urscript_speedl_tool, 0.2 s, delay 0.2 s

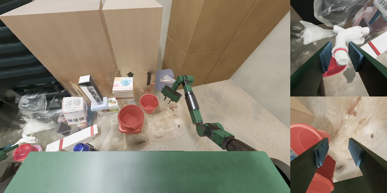R 194 731 522, -12 99 9, 78 15 -60, 42. L -909 737 147, 4 71 70, 100 0 -5, 33. Base. Camera 972, 0 79 62, 100 1 0

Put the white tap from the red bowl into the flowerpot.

speedl(in_tool([0.000, 0.000, 0.000, 0.00, 0.00, 0.00]), a=5) # right
rq_move(132) # right
speedl(in_tool([0.000, 0.000, 0.000, 0.00, 0.00, 0.00]), a=5) # left
rq_move(255) # left
set_base([0.001, -0.050, -0.08])
